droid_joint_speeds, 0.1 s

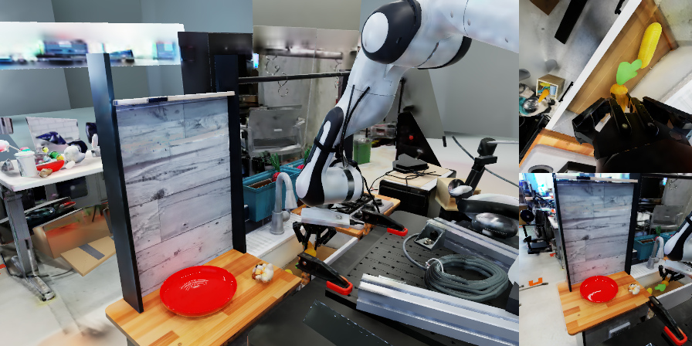R joints -25 72 4 -94 2 174 23, 575 -223 78, 15 0 -99, 75 65 12, 25. Camera 34 590 635, 65 -70 -30, -73 -68 0

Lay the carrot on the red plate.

[0.00, 0.00, 0.00, 0.00, 0.00, 0.00, 0.00, 1.00]
